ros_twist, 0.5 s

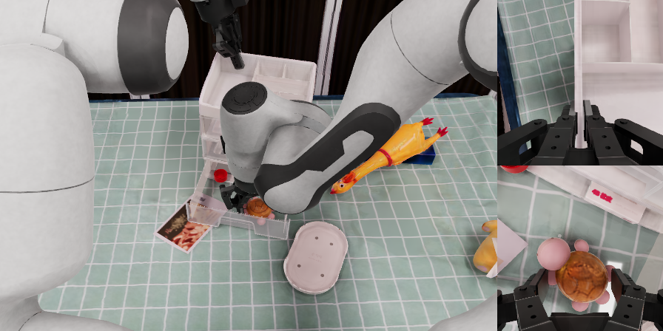R 454 37 33, 16 -8 -98, 25 -96 12, 58. L 697 90 226, -7 -34 -94, -98 18 1, 5. Camera -159 37 795, 69 2 -72, 4 -100 1

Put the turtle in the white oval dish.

right_twist: {linear: {x: 0.001, y: 0.000, z: 0.002}, angular: {x: 0.01, y: 0.01, z: -0.01}}
right_gripper: {position: 0.002}
left_twist: {linear: {x: 0.000, y: 0.001, z: 0.002}, angular: {x: 0.00, y: -0.01, z: -0.01}}
left_gripper: {position: 0.000}
